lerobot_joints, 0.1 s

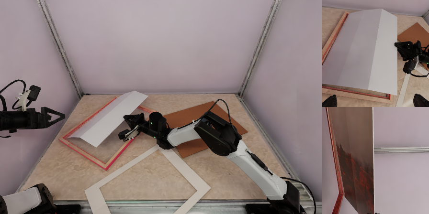R joints 55 149 100 54 -6 -92, 384 178 119, 49 87 6, -6 -4 100, 2. L joints 33 56 60 -64 52 28, 243 400 259, 68 -49 -54, -33 -87 37, 90. Camera -174 3 649, 77 0 -64, 0 -100 -1
{"right_j1.pos": 54.9, "right_j2.pos": 149.4, "right_j3.pos": 99.8, "right_j4.pos": 53.6, "right_j5.pos": -5.5, "right_j6.pos": -91.6, "right_grip.pos": 2, "left_j1.pos": 33.3, "left_j2.pos": 56.4, "left_j3.pos": 60.1, "left_j4.pos": -64.1, "left_j5.pos": 51.9, "left_j6.pos": 28.2, "left_grip.pos": 99}

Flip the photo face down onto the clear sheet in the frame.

{"right_j1.pos": 55.0, "right_j2.pos": 151.0, "right_j3.pos": 98.4, "right_j4.pos": 57.0, "right_j5.pos": -5.1, "right_j6.pos": -91.6, "right_grip.pos": 0, "left_j1.pos": 33.3, "left_j2.pos": 56.4, "left_j3.pos": 60.1, "left_j4.pos": -64.1, "left_j5.pos": 51.9, "left_j6.pos": 28.2, "left_grip.pos": 99}
